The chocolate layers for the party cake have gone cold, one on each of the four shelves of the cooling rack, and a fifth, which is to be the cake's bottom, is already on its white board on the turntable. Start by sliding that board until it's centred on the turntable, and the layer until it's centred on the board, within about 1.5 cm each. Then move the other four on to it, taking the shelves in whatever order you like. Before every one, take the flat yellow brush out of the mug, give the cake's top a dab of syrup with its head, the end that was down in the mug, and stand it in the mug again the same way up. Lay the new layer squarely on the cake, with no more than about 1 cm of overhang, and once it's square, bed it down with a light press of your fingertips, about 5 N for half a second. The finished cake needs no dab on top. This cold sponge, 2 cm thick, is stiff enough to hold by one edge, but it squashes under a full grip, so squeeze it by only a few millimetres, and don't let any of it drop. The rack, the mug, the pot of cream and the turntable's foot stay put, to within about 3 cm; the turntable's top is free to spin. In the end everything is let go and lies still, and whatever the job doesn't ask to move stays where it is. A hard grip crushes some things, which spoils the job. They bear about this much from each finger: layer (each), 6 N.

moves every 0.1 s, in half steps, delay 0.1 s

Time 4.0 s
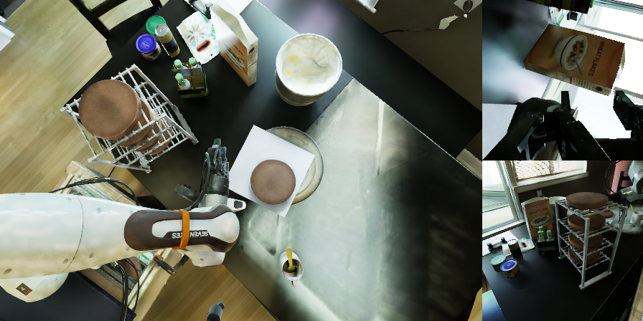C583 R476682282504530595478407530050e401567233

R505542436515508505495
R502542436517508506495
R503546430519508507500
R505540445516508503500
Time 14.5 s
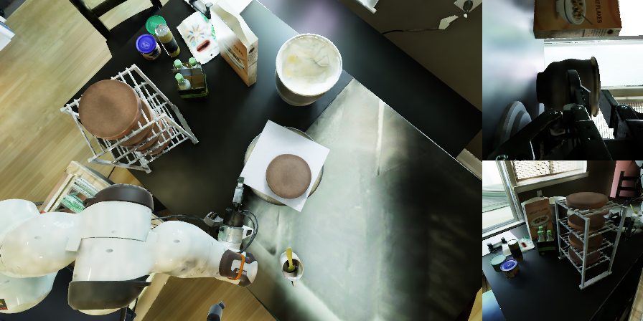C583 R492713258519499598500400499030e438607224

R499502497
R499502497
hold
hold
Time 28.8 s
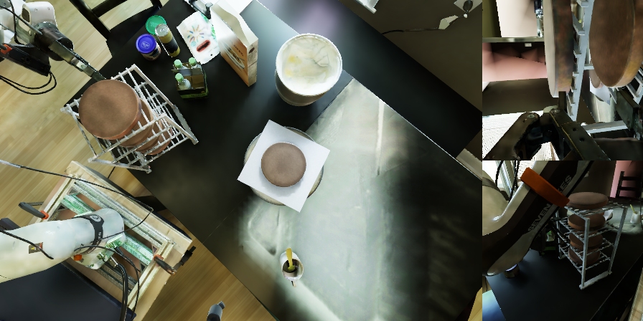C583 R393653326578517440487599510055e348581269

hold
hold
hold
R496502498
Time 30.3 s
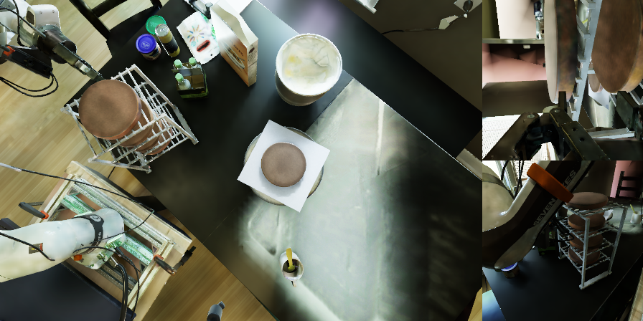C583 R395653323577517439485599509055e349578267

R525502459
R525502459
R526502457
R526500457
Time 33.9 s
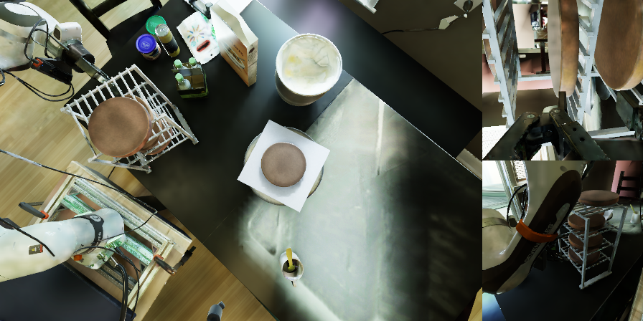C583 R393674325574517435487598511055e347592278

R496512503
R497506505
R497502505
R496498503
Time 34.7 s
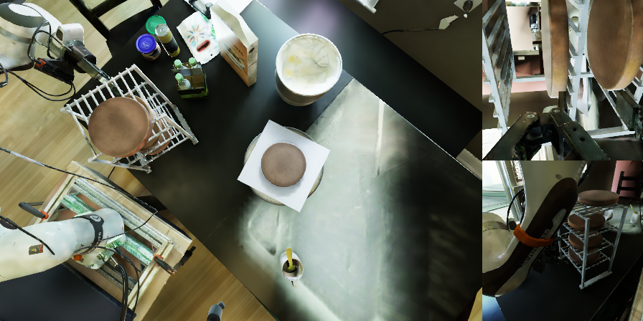C583 R392676326573518434486598512055e347593279

R498496495
R499496497
hold
hold
hold
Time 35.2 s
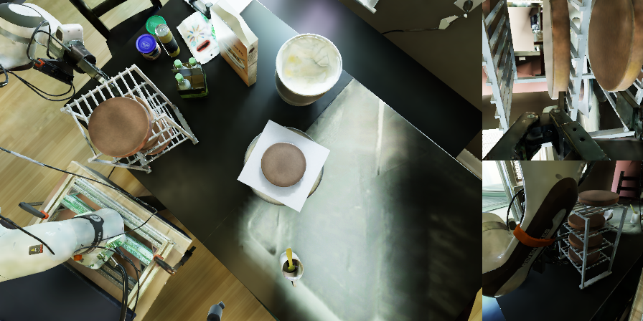C583 R392676326573517434487598511055e348593279

hold
R508498488
R513498478
R518498467
R523498458
R525496454
R527496453
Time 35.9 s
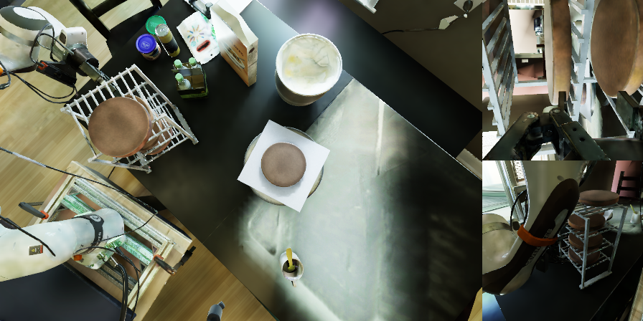C583 R394676322572515432488599509055e348592278

R529496454505494503500
R530496452505494503500
R530496452505494503500
R532496453505494503500
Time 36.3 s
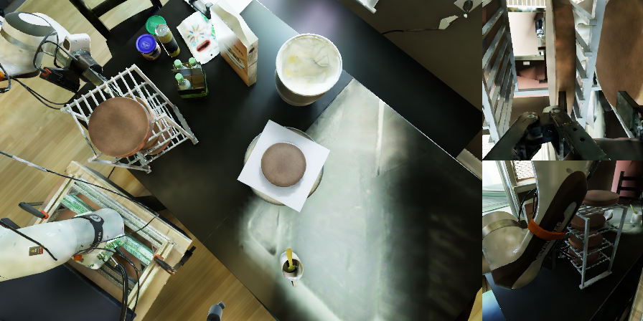C583 R397676317571515432488599509055e350588276

R534498452505494503500
R536498453505494503500
R536498453505492503500
R538496454505492503500
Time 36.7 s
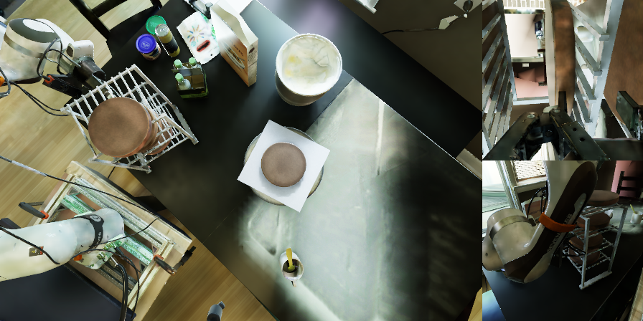C583 R400677311571515431488599510055e352585274

R530496466505492503500
R525496477504492502500
R519496485504492502500
R516496490504492500500
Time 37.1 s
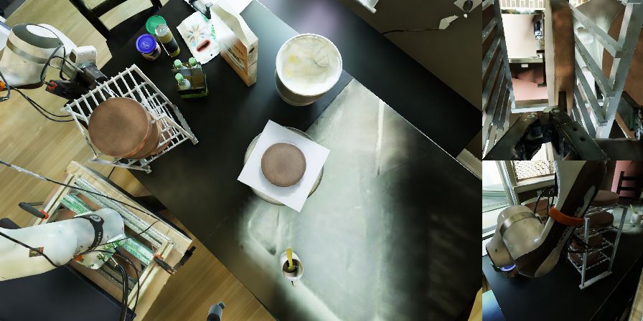C583 R402676307571516431488599510055e353582272

R509496504504492500500
R500496518504492500500
R486496538504494502500
R473496556504494502500
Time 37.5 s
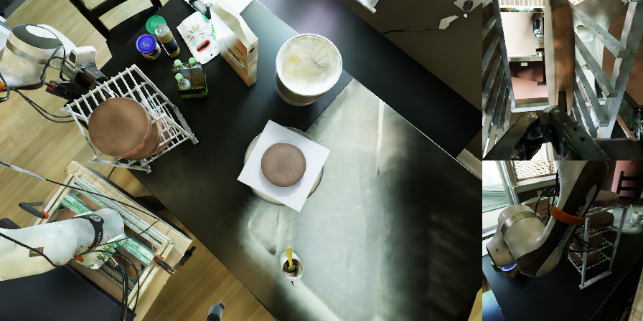C583 R402676308572517432488599511055e352582272

R455496583
R443498599
R435506606494498499500
R432514607491500500500
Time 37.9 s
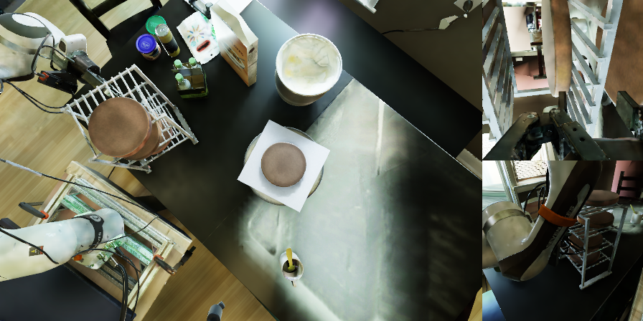C583 R395674320574520436487598515055e350586274

R449552573491502500500
R465584541491502500500
R480598513491504500500
R489596499492502498500
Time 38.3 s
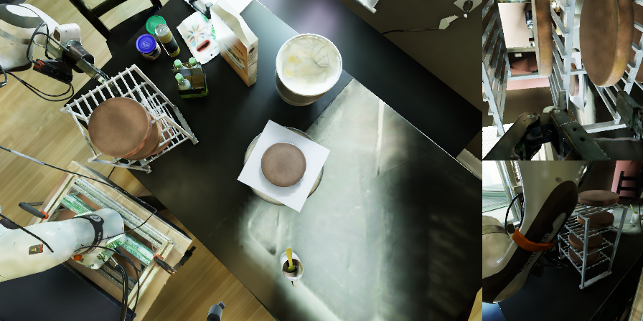C583 R389682328574519436486598513055e346596280

R493584496
R495572496
R496558494
R499548493
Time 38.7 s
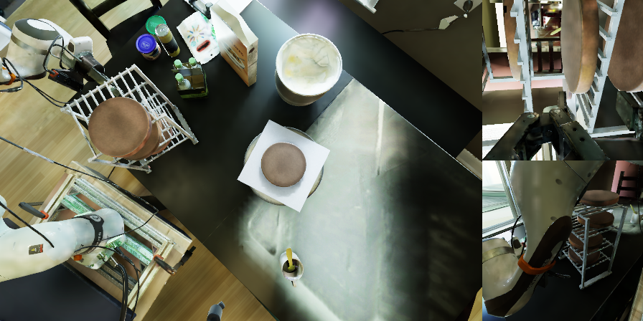C583 R390692326575516435488599510055e346603284

R499540493
R502536492
R501530494
R501524494
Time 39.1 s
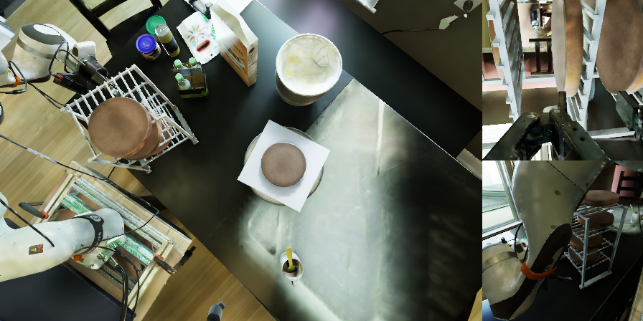C583 R390696325575516435488599510055e345605284

R500518496
R500516496
R497516496
R497516496
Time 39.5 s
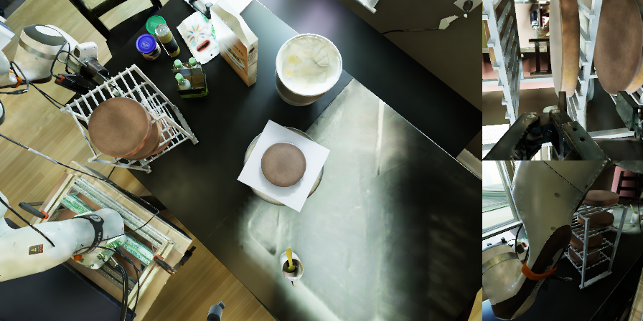C583 R390696325574516435488599510055e346605285

R499512497
R501508498
R501504498
hold
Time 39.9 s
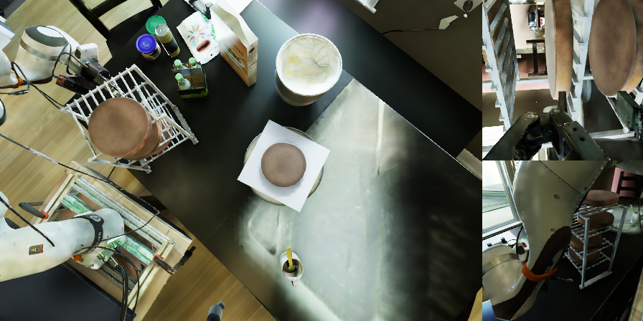C583 R390698325574517435487599511055e346606285

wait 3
R510498494
R518498486
R525498477
R526496470
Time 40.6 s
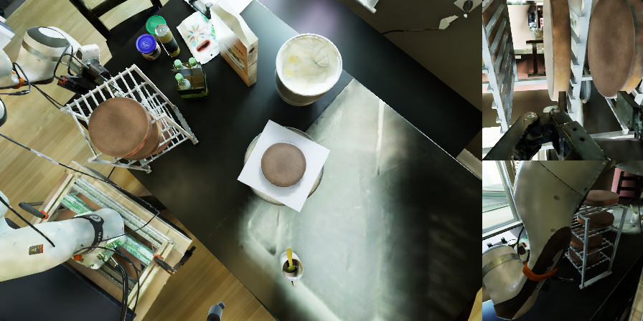C583 R391699324574517435487599511055e346605285

R526492466
R524488465
R522484464
R523482462
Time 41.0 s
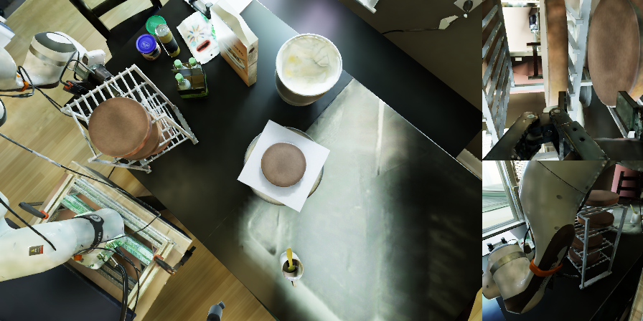C583 R394700319573516434488599511055e347603284

R523482462
R525484463
R527484462
R527484462
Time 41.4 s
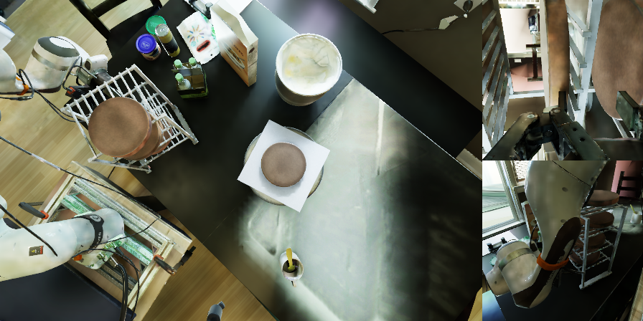C583 R397700315573517433487599511055e349600283

R529484463
R529484463
R528484465
R530482466
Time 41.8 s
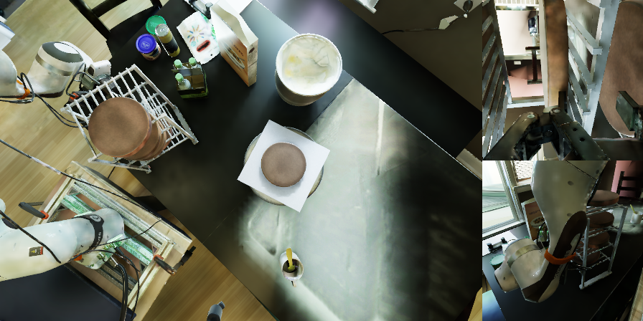C583 R400701309572517433487599511055e350597281

R523482476
R518482486
R514482494
R512482499
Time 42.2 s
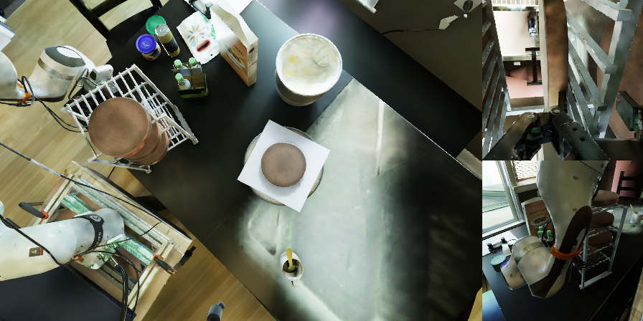C583 R401701306572517433487599511055e351595280

R505484512
R498484523
R482486545
R468486565
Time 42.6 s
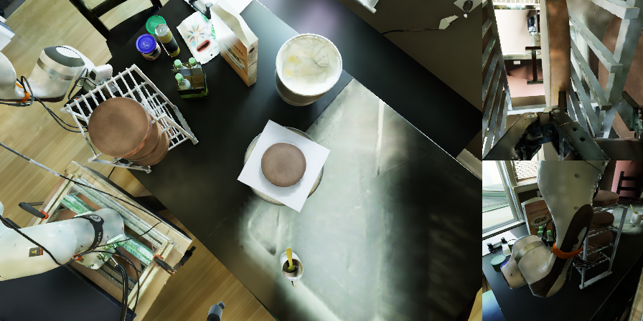C583 R401700307573518434487598512055e350594280

R450486589
R437488605
R431500609494498499500
R432514607491500500500
